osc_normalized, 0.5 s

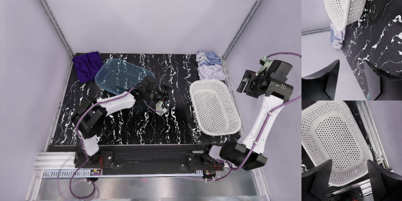R 265 -437 317, 62 -23 -75, -35 -94 0, 65. L 340 -89 157, 18 -86 -48, -25 43 -87, 48. Camera -147 31 958, 47 -3 -88, 1 -100 4

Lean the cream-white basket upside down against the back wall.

[-0.096, -0.012, 0.059, -0.006, -0.008, -0.020, -0.53, -0.036, -0.313, -0.082, -0.184, -0.102, -0.217, -0.12]
